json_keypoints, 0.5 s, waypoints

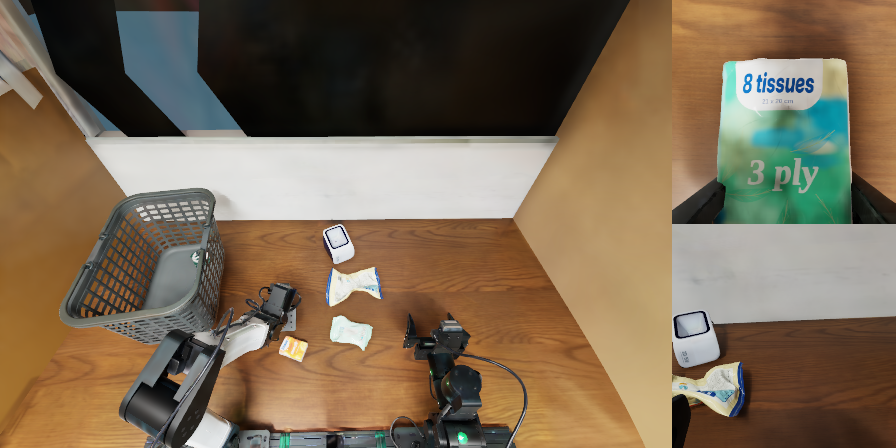R 243 -251 193, 100 -1 -6, -1 -100 -1, 98. L 326 154 38, 52 3 -86, 1 -100 -3, 48. Camera -40 -1 871, 67 -2 -74, -2 -100 1
{"right": {"points": [123.1, -249.4, 200.3, 243.4, -191.7, 193.6, 242.3, -309.3, 193.0]}, "left": {"points": [263.7, 150.3, 140.6, 325.9, 119.9, 36.9, 325.5, 187.7, 39.0]}}

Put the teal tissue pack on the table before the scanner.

{"right": {"points": [123.1, -249.4, 200.1, 243.5, -191.6, 193.8, 242.3, -309.4, 193.0]}, "left": {"points": [258.5, 151.5, 121.0, 320.3, 106.6, 16.2, 318.8, 204.9, 19.3]}}
